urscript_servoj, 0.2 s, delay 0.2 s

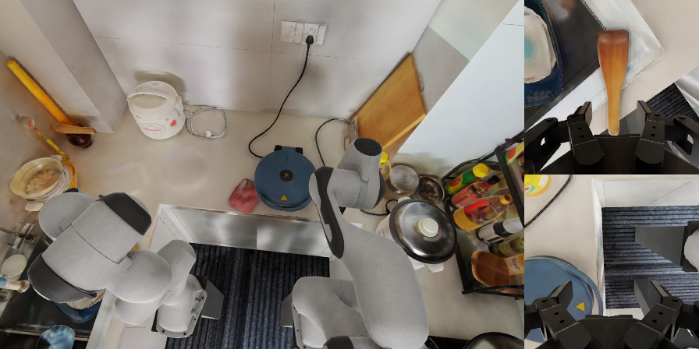R joints -1 -41 -1 -154 0 112 45, 322 -265 507, -3 2 -100, -100 2 3, 85. L joints 58 -10 0 -164 1 146 -38, 167 532 298, -9 -11 -99, 77 -64 0, 52. Camera -93 -34 1405, 48 3 -88, 10 -99 2
servoj([-0.0098, -0.7089, -0.0152, -2.6890, 0.0063, 1.9506, 0.7800]) # right
rq_move(0) # right
servoj([1.0170, -0.1738, 0.0005, -2.8644, 0.0218, 2.5501, -0.6709]) # left
rq_move(99) # left

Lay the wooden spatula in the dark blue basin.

servoj([1.0209, -0.1023, -0.0026, -2.8778, 0.0298, 2.6341, -0.6786]) # left
rq_move(100) # left
